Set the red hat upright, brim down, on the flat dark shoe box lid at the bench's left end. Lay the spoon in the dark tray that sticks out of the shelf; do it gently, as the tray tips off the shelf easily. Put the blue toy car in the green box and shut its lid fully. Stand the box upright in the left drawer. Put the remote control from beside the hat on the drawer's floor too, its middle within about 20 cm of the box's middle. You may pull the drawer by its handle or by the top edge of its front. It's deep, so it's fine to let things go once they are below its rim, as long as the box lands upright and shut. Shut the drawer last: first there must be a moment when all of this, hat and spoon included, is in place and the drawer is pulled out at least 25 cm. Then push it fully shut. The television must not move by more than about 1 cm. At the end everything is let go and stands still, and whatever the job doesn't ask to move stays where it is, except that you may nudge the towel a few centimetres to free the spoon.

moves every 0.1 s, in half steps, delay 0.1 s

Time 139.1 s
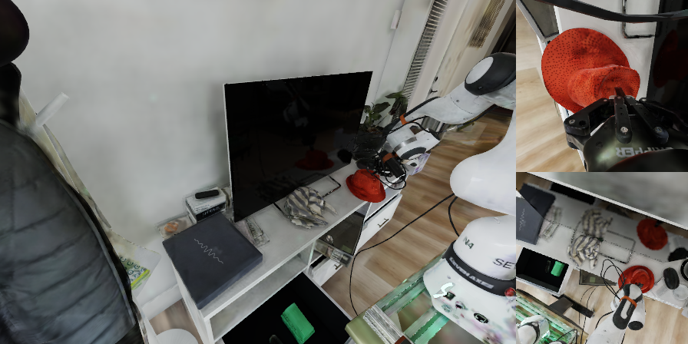C531 R663656499470584545453446570000e668521392

R559480428530484524500
R549506433534486527540
R540528443537488530540
R527550458537492530540
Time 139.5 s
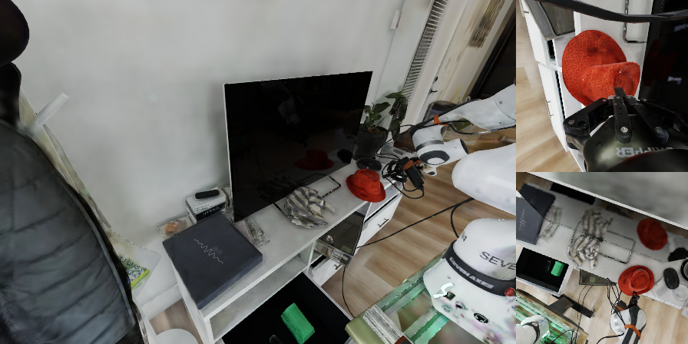C531 R672654487458573553455432558007e687523378

R519564472537496530540
R516572482537498530536
R517574493537500530528
R522576502539506530519
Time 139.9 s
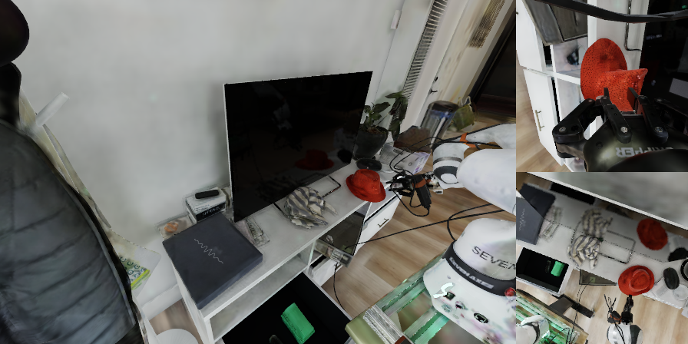C531 R675663478446558562463418544040e703537366

R525580507541512531511
R521584513543518530500
R519588514543522530500
R509582526541524529500
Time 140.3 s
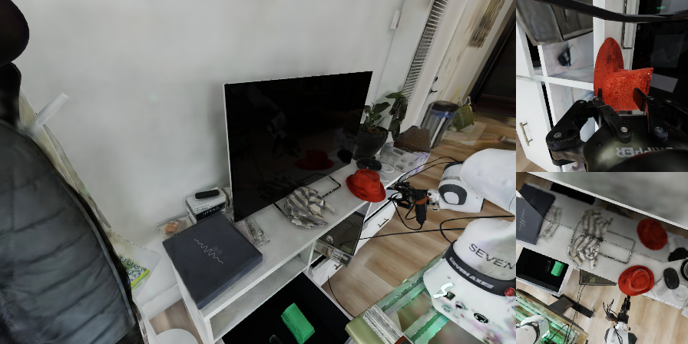C531 R676673476442537573477407529055e710558357

R504572537538524526500
R504554537528518519500e480604513
R499534544517512511500e476558539
R498520543510506507500
